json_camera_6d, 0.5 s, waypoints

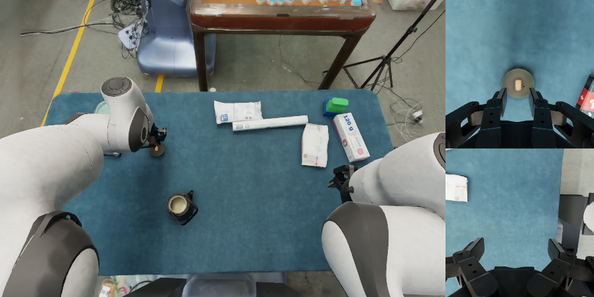R 260 131 555, 1 37 93, -3 93 -37, 85. L -253 -22 862, -2 38 93, -99 9 -6, 30. Camera 876, 0 -38 -93
{"right": {"position": [0.260, 0.131, 0.555], "rotation": [1.000, 0.023, -0.017, -0.028, 0.929, -0.370], "gripper": 0.085}, "left": {"position": [-0.253, -0.022, 0.862], "rotation": [0.100, 0.922, -0.374, -0.995, 0.085, -0.056], "gripper": 0.030}}

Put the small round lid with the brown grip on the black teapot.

{"right": {"position": [0.260, 0.132, 0.555], "rotation": [1.000, 0.023, -0.017, -0.028, 0.929, -0.370], "gripper": 0.085}, "left": {"position": [-0.254, -0.005, 0.910], "rotation": [0.092, 0.924, -0.372, -0.996, 0.084, -0.038], "gripper": 0.030}}
